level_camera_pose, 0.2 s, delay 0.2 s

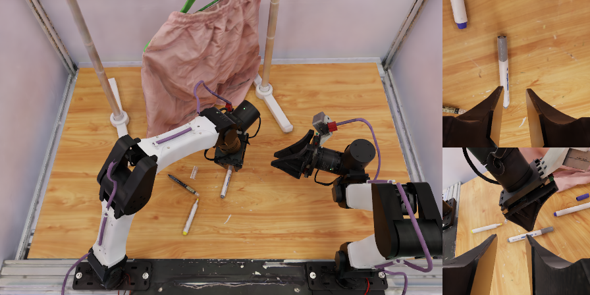R 125 805 435, -95 -5 30, 27 37 89, 34. L 5 911 470, 15 96 25, 96 -8 -26, 27. Camera 979, -2 86 50, 100 3 0
R531701359405495530527537589034 L501728367515596525596492474027

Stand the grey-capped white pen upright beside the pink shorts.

L498730365504600502597496476032
